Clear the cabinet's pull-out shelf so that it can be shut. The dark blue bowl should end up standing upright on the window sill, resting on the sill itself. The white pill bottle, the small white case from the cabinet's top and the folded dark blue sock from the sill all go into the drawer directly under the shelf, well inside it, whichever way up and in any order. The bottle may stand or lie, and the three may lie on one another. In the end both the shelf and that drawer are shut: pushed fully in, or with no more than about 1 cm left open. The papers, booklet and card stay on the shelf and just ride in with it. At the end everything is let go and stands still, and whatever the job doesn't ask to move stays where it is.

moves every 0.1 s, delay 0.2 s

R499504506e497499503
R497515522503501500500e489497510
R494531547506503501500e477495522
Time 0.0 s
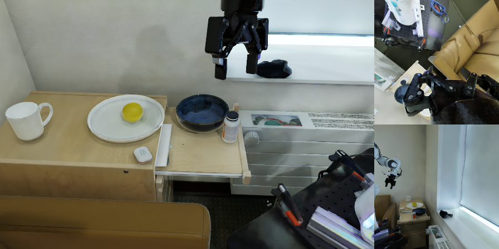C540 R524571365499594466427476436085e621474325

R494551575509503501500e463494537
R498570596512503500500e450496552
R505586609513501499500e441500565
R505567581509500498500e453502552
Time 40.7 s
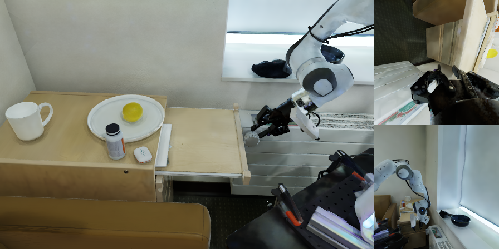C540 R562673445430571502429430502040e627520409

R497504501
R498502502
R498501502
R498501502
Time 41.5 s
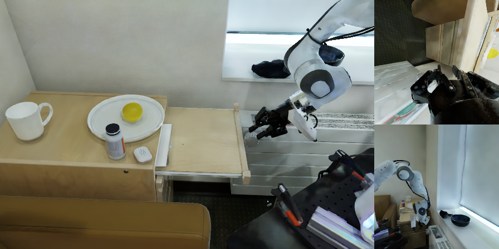C540 R561675445430571502429430502040e627522410

R491500500
R487500500
R484500500
R483501501500500501500
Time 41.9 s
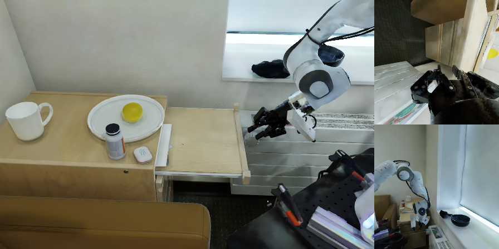C540 R559675445429570503430429503040e627523410

R483501501
R483502501500500502500
R484502501
R483502501
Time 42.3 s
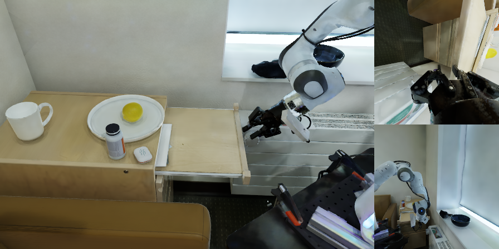C540 R554674446428569503431428503040e626524411

R480501501500499502500
R475501501500499503500
R471501501500499504500
R464501501500499505500
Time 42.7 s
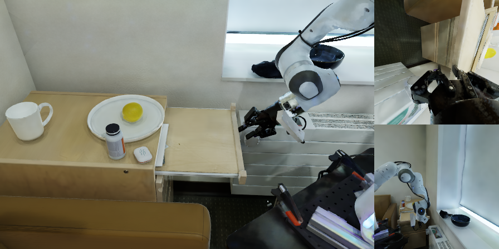C540 R549675446427568503432427503040e625526412

R459502501500499506500
R455502501500499507500
R453502502500500507500
R452502502500500508500
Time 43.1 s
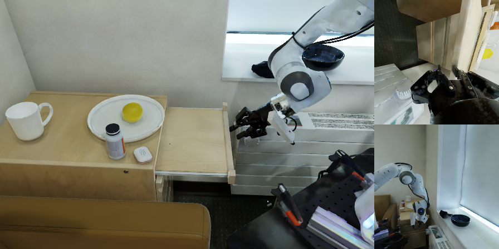C540 R540675446423564503436423503040e623530413

R452502502501500508500
R453502502501499508500
R453502503501499509500
R453502503500499509500
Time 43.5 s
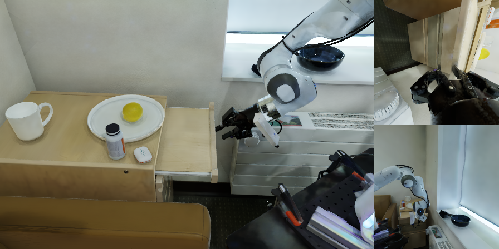C540 R528675446420560503441420503040e620535415

R452502504500500509500
R450501504501500510500
R449500503501500510500
R451500503501499510500
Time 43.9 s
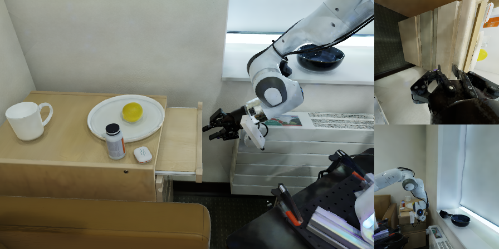C540 R515676447416554503446416503040e616542417

R454500503501499509500
R461500503501499508500
R467500503501500506500
R472499503500500505500
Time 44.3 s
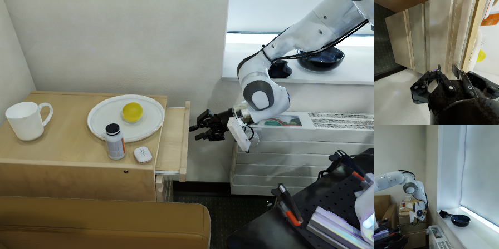C540 R504676447412548503452412502040e612547418

R475498503500500504500
R476498503501499504500
R476498503500499504500
R477498502500499503500
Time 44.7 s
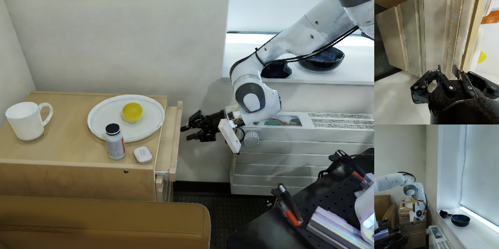C540 R496676447411545503455411502040e608551418

R478498502500500503500
R481498501
R484498501
R487498501
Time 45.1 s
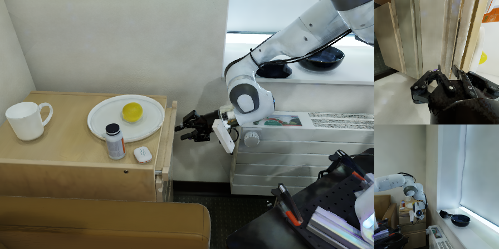C540 R491676448410544504456410502040e605553418

R489499502
R490499502
R490499501
R489499501
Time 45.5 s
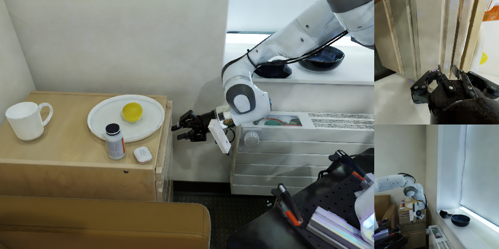C540 R488676448410543504457410502040e604554418

R489499500
R489499500
R489499500
R491500500
